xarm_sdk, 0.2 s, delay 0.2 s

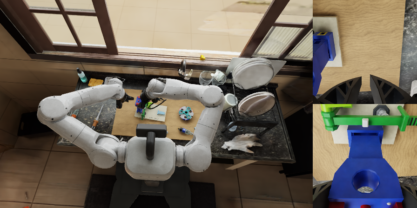R 396 117 148, 6 50 -86, -99 13 0, 64. L 395 207 160, 28 -5 -96, 11 99 -2, 20. Camera -178 -25 1209, 47 2 -88, 6 -100 1
right.set_servo_cartesian([395.7, 117.5, 148.2, 179.8, 30.3, -97.4])
right.set_gripper_position(607)
left.set_servo_cartesian([395.0, 206.8, 160.4, -179.1, 16.4, 174.0])
left.set_gripper_position(193)

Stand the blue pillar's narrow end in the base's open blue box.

right.set_servo_cartesian([396.4, 115.3, 138.2, 179.7, 30.2, -97.4])
right.set_gripper_position(212)
left.set_servo_cartesian([394.9, 206.7, 160.4, -179.0, 16.4, 174.0])
left.set_gripper_position(186)
